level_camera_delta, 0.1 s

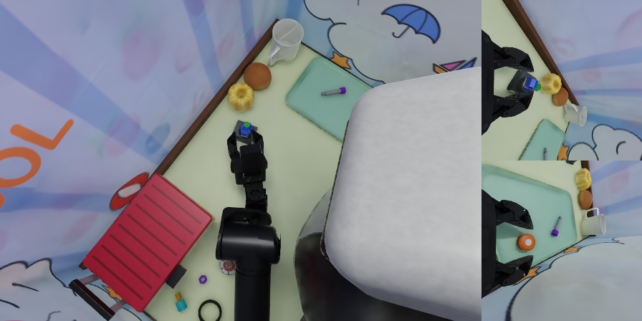R 427 834 360, -52 57 64, 78 0 63, 59. L 8 770 240, -11 50 86, 99 0 12, 42. Camera 871, 0 98 21, 100 0 0

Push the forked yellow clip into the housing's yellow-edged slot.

R499517501500500500501 L502485487500500500506
